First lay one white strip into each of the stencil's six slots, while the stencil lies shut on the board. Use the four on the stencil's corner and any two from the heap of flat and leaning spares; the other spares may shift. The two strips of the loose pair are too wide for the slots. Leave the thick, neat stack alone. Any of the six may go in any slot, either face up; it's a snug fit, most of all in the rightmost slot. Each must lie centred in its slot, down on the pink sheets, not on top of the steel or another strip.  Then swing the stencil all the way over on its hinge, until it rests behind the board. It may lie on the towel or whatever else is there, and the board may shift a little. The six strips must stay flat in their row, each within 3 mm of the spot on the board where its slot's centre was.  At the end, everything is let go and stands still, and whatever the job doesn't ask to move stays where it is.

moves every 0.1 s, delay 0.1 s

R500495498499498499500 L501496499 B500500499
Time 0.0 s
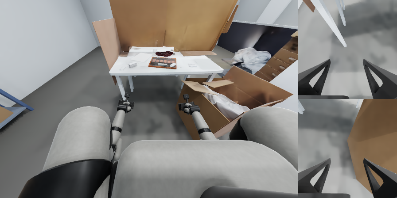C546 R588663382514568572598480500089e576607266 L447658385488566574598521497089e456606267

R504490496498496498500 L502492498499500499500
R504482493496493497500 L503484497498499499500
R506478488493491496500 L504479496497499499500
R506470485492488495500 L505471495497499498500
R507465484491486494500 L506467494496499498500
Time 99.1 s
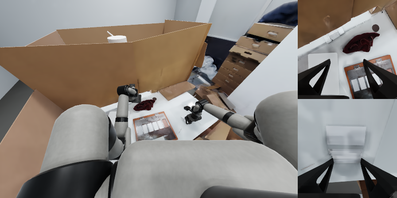C546 R591673341500600501593500537073e603575278 L467631370500588548600500500089e465604274

hold
R501499499500500500507
R500499500
R500498498
R501496497
R502493491
R507492484
R508482483499500499500
R506469487499499499500
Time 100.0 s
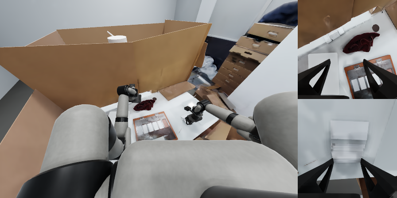C546 R591670338499600502593501538073e605573276 L467631370500588548600500500089e465604274

R495459496499492499500
R489457500500486498500
R481470503500483498500
R482485503499483498500
R481493503499483498500
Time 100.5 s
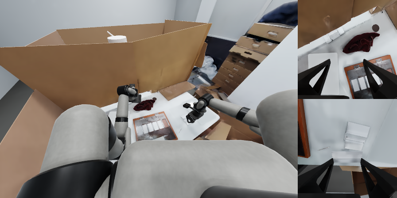C546 R586655336502600500582498558073e610563275 L467631370500588548600500500089e465604274

R477495503500482499500
R475494507501482499500
R475493508501482499500
R475494508500482499500
R475495507500483499500
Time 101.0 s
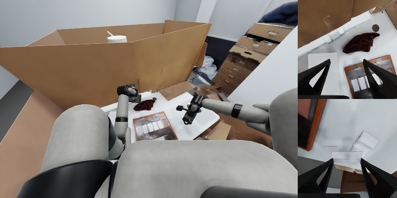C546 R575655335505600499558498581073e607559281 L467631370500588548600500500089e465604274

R477495508501483499500
R477495507500482499500
R477495506500483499500
R477495508501483499500
R476496507500482499500
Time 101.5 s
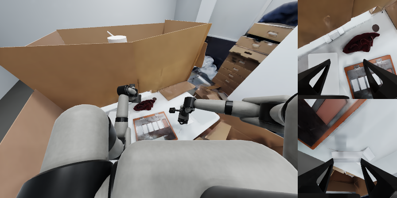C546 R565655336507600500533498594073e602555286 L467631370500588548600500500089e465604274

R477496505500483499500
R476496506500483499500
R477497506500483499500
R476500506500482499500
R476502505500482499500
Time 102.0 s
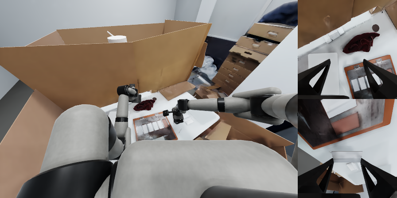C546 R554655338510600501502499600073e596552292 L467631370500588548600500500089e465604274

R476506504500483499500
R475508504500483499500
R484505503500490499500
R488506501500495500500
R491509502500497500500
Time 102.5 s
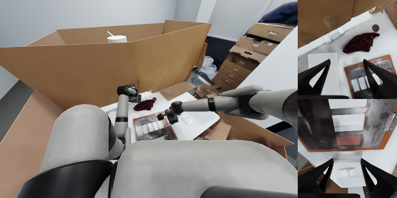C546 R545659339511599504476499597073e589553296 L467631370500588548600500500089e465604274

R490511499500497500500
R488510495499497500500
R492506497
R495504499
R496505499
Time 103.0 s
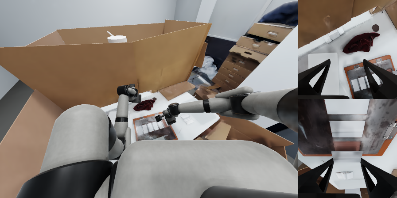C546 R541663340512599504472499596073e586556297 L467631370500588548600500500089e465604274

R495507498
R494506498
R495505499
R495504499
R496502500
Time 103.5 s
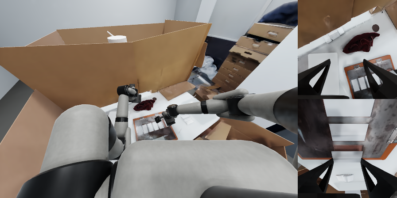C546 R540666338512599503472500596073e585558298 L467631370500588548600500500089e465604274

R497500500
R498499501
R499499501
R498499501
R498499501
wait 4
R499502500
R498504499
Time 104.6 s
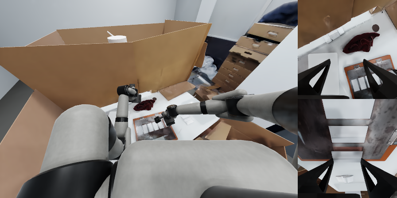C546 R540667339512599504472500596073e584559298 L467631370500588548600500500089e465604274

R499504499
R500502499
R500501500
R501501501
R500502501
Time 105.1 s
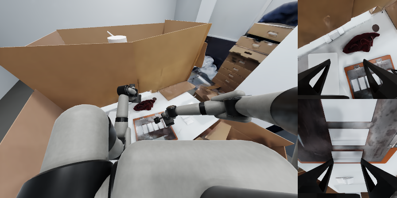C546 R539668338511599503472500596073e583560298 L467631370500588548600500500089e465604274

hold
R499501501
hold
R499501500
R499501500
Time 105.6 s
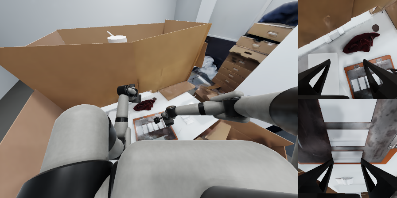C546 R539669338512599504472500596073e583561298 L467631370500588548600500500089e465604274

R498500500
R498500499
hold
hold
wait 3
R499499499500500500517
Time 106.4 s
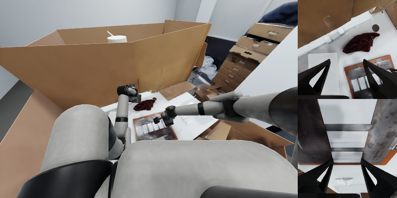C546 R538669338512599504472500596073e582561298 L467631370500588548600500500089e465604274

R499499499500500500517
R500499500500500500511
R502499501
R502499500
hold
R502499501
R502499501500500501500
R501498501499500503500
R500496502498500507500
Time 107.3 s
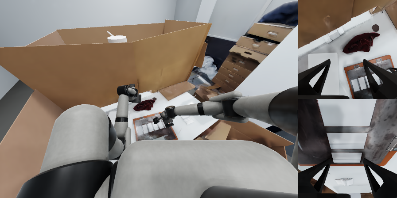C546 R537669339511599504472499596089e583561298 L467631370500588548600500500089e465604274

R501494503497500510500
R504496501497500507500
R504498501498500504500
R500498499499500503500
R499498500
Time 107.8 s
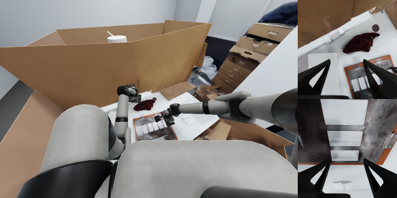C546 R537667340500600501471499596089e587560296 L467631370500588548600500500089e465604274

hold
R499499498
R499499498
hold
hold
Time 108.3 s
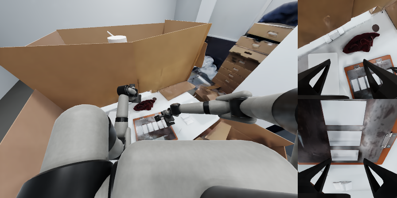C546 R537667340499600501471499596089e587560296 L467631370500588548600500500089e465604274

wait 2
R500500499500500501460
R499500499500500501460
R499502496499500500460
R498503494499500500481
R497504493
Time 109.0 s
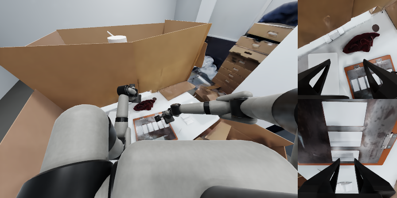C546 R537668339498600500471499596036e587560296 L467631370500588548600500500089e465604274

R497504493
R498504493
R499503494
R499503495
R498503494
